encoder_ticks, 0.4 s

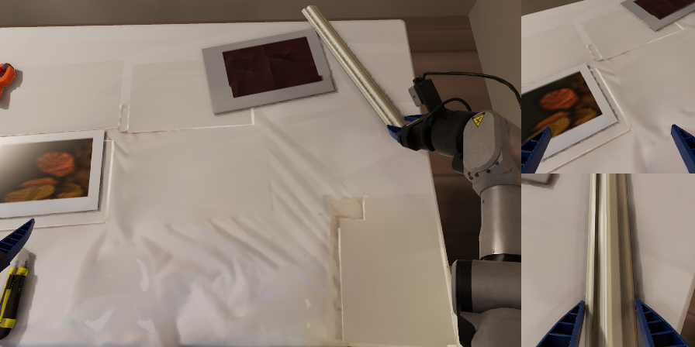R joints -56 -34 -3 -34 124 -57 39, 628 -312 16, 59 30 -75, 46 -89 1, 44. L joints 18 51 55 -122 -88 -76 -66, 347 413 232, 76 -31 -57, -37 -93 1, 102. Camera 150 -19 841, 40 3 -92, 0 -100 -3
1407,1660,2014,1666,3460,1397,2497,44,2250,2624,2675,655,1044,1178,1300,102

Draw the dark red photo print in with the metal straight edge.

1411,1659,2013,1659,3459,1391,2494,0,2250,2624,2675,655,1044,1178,1300,102
